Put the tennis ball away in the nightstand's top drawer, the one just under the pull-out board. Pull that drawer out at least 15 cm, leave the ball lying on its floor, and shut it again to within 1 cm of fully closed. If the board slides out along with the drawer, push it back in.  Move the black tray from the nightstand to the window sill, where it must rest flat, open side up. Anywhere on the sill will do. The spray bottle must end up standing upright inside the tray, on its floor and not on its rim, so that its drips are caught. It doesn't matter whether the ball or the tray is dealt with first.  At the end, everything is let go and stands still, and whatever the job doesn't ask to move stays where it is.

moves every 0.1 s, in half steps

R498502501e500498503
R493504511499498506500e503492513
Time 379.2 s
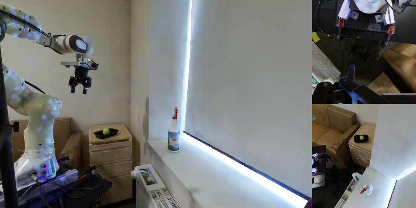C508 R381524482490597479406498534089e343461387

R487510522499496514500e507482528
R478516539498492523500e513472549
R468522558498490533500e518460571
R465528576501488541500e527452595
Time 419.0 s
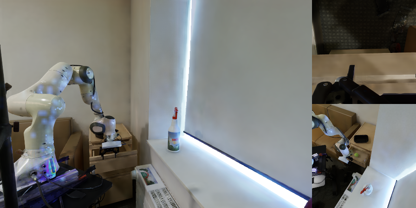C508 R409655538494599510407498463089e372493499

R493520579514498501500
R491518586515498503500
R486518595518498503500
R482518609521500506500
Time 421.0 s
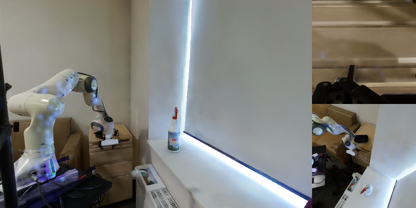C508 R391656584483590539407499462089e375506503

R500514547
R505514537
R507514530
R518504503
R529494476
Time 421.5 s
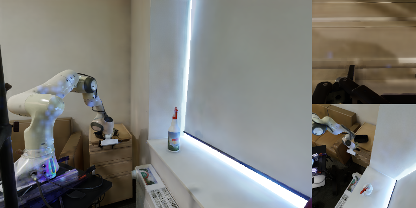C508 R390656586483590540407500462089e375507504

R535488461
R536462452
R530432452
R517400467
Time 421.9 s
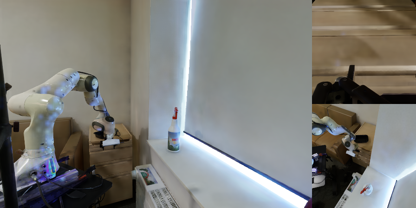C508 R396654581485591539407500463089e377503502

R503380479
R496370485
R493372485
R494378484
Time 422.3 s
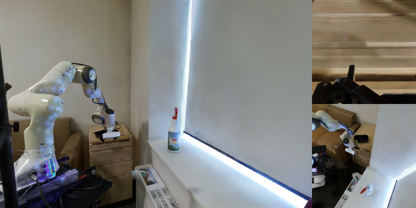C508 R396636582485590542407501463089e376490496

R493382482
R495418481
R495452481
R496480480
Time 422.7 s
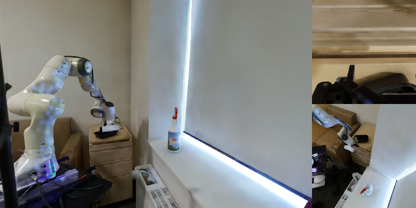C508 R395624581484589542407501463089e373481491

R500498484
R503502487
R502500493
R503498497
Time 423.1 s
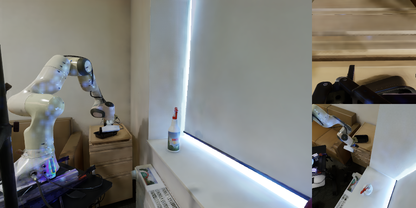C508 R395624579484590541407500463089e372480490

R502496499
R500496500
R498496501
R498496501
R498496501
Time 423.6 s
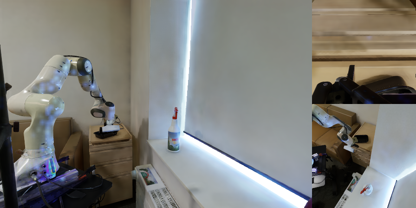C508 R395624580483590540407500462089e372480490

hold
hold
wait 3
Re500500500
R500498503498506501500e496500501
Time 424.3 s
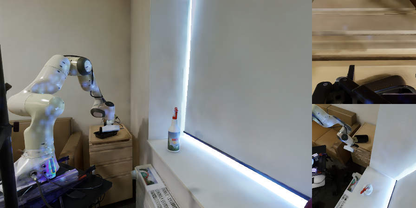C508 R395624579483590540407500463089e372480490

R499498506498512501500e491500502
R501496510497520503500e487502503
R502494514495526504500e481502505
R504492520495532504500e478504508
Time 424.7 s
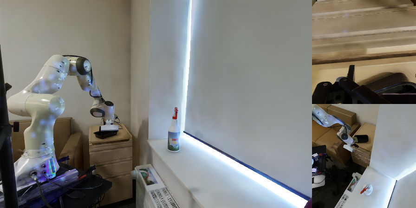C508 R395623580484590540404496472089e370480490

R506490526495538504500e474506509
R506488532497544503500e471508512
R506486539498548504500e469512513
R506486542500550503500e466512513
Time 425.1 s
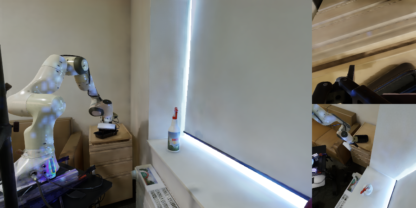C508 R394621583489591540401491494089e366480490

R506484545501552504500e465514514
R507484546501554504500e465516514
R507482549502554506500e465518514
R505482550504552505500e463518515
